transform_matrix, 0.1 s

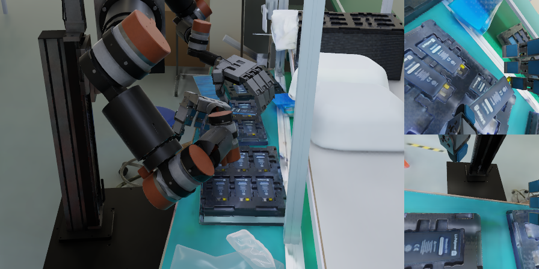R 216 -138 95, -37 -18 -91, -52 -77 36, 137, tips -101 -34 149, -160 -195 131, -132 -216 127, -102 -232 126. L 429 88 83, 19 9 -98, 92 -37 15, 81, tips -102 49 144, -128 160 144, -89 159 142, -58 168 137. Base. Camera 139 -1597 872, 8 88 -47, 100 -9 0
right matrix: 0.771 -0.521 -0.367 0.216 -0.608 -0.773 -0.181 -0.138 -0.189 0.363 -0.913 0.095; gripper: 0.137; thumb: -0.101 -0.034 0.149; index: -0.160 -0.195 0.131; middle: -0.132 -0.216 0.127; ring: -0.102 -0.232 0.126
left matrix: 0.344 0.919 0.192 0.429 0.926 -0.366 0.093 0.088 0.156 0.146 -0.977 0.083; gripper: 0.081; thumb: -0.102 0.049 0.144; index: -0.128 0.160 0.144; middle: -0.089 0.159 0.142; ring: -0.058 0.168 0.137
base: 0.000 0.000 0.000

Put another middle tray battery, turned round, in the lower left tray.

right matrix: 0.772 -0.520 -0.365 0.216 -0.607 -0.774 -0.182 -0.138 -0.188 0.362 -0.913 0.095; gripper: 0.139; thumb: -0.102 -0.035 0.149; middle: -0.132 -0.215 0.127
left matrix: 0.095 0.983 0.159 0.443 0.984 -0.117 0.134 0.119 0.151 0.144 -0.978 0.085; gripper: 0.079; thumb: -0.103 0.048 0.144; index: -0.127 0.159 0.144; ring: -0.057 0.168 0.137
